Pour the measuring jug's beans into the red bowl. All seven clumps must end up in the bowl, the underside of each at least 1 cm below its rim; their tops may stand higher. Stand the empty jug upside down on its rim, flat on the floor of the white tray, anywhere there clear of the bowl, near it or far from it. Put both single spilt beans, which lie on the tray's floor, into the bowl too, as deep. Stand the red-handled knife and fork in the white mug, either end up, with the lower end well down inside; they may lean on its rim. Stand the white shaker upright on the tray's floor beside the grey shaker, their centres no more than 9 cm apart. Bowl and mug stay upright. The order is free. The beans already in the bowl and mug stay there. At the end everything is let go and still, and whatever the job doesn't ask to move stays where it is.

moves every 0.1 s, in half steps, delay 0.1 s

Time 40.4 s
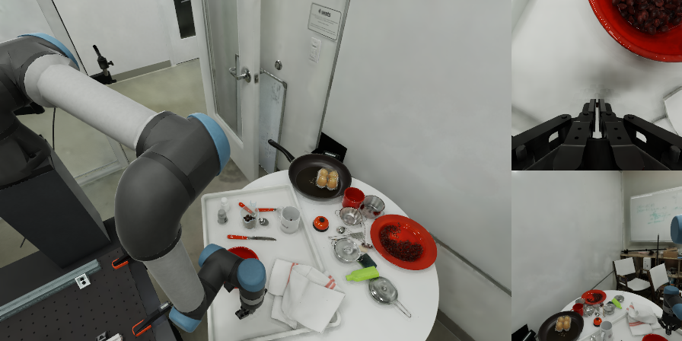C545 R497744325499600501570500571004

R508394497500530498497
R508394497498530498497
R509430494498518498497
R509466494500508498497
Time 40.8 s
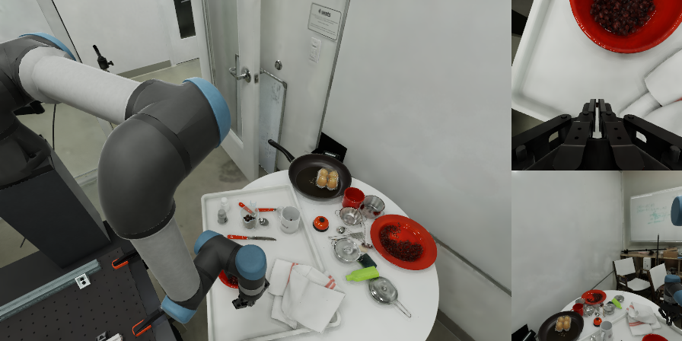C545 R497727325499600501582501558004

R509494494
R506494497
R507494495
R505494495
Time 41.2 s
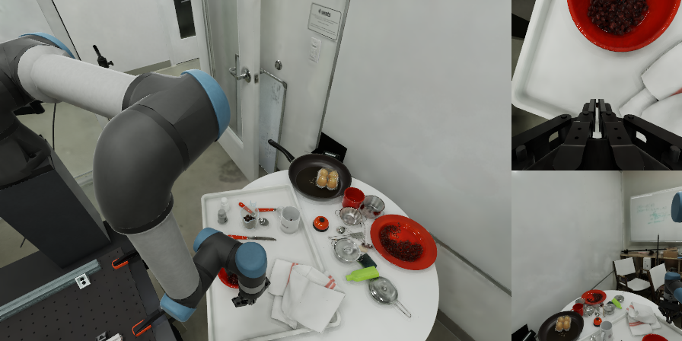C545 R498725325499600501583500556004

R506494497
R504496497
R504498497
hold
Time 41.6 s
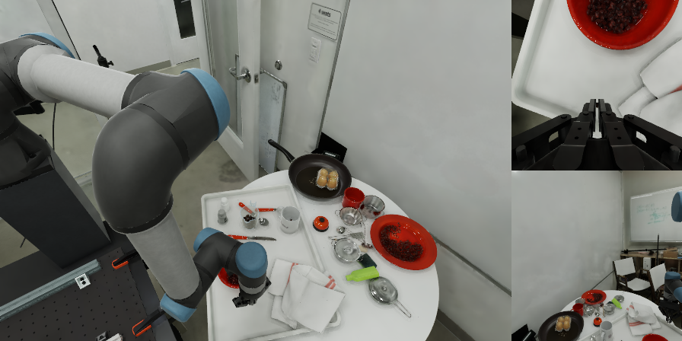C545 R498724325499600501583500556004

hold
hold
R497510527
R486538592498506500497
R465570669498512500497
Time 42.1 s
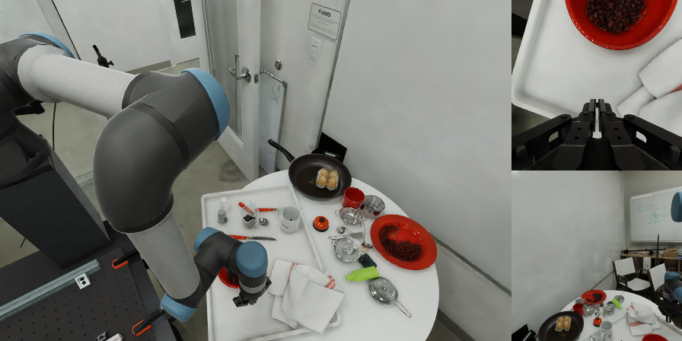C545 R498725327500600501583500556004

R438592714500518500497
R422588703500516500497
R432564644500512500497
R460534570
